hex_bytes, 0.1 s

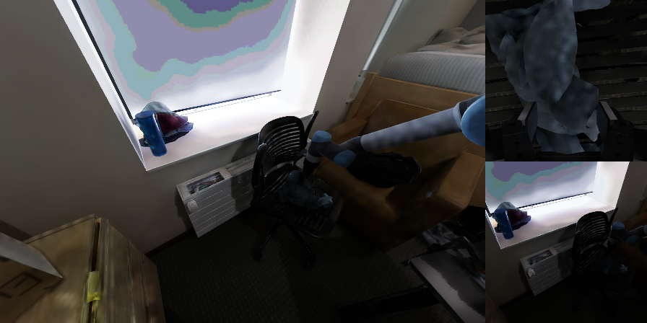R 380 658 614, 1 100 0, 76 0 65, 49. Camera 488, 1 65 76, 100 -2 0

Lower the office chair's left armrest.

7EF80272A80F7FD7FB000
